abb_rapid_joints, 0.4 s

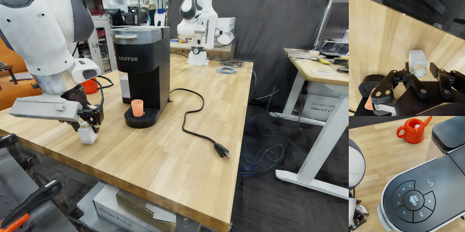R joints 27 21 -16 -152 121 165 -140, 355 19 38, 23 17 -96, -51 86 2, 56. Camera 143 -443 337, 72 48 -50, 56 -83 2
MoveAbsJ [26.6,20.8,-15.7,-152.0,121.3,165.3,-139.5], vmax, fine, tool0;
g_MoveTo 55.9;

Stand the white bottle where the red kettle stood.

MoveAbsJ [26.9,18.3,-15.4,-153.2,118.3,168.7,-136.6], vmax, fine, tool0;
g_MoveTo 0.0;
